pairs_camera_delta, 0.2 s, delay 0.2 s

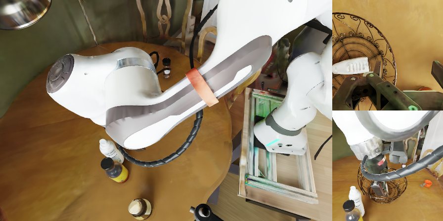R -68 76 555, 30 39 87, 12 89 -44, 77. Camera 732, 0 -54 -84

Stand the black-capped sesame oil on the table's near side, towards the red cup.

position x=-30 y=+28 z=-34 rotation rx=-2.0 ry=+10.4 rz=+18.9 grip=-1
